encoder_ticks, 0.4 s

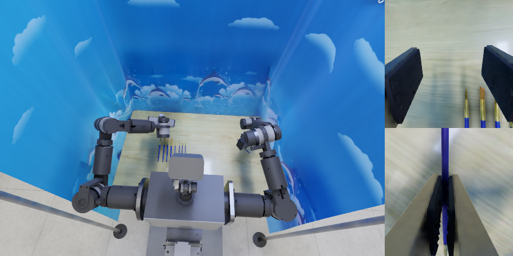R joints 19 106 -90 -68 8 -41 151, 441 -361 53, 0 0 -100, 61 -79 0, 4. L joints -30 93 43 -86 -95 61 -82, 531 210 147, 47 23 -85, 6 -97 -23, 46. Camera -176 -17 1273, 52 1 -85, 5 -100 2
2264,3257,1021,1277,2141,1585,3770,4,1703,3101,2537,1070,969,2737,1110,46

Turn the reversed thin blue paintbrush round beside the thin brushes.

2266,3268,1026,1277,2143,1582,3775,0,1703,3101,2537,1070,969,2737,1110,45
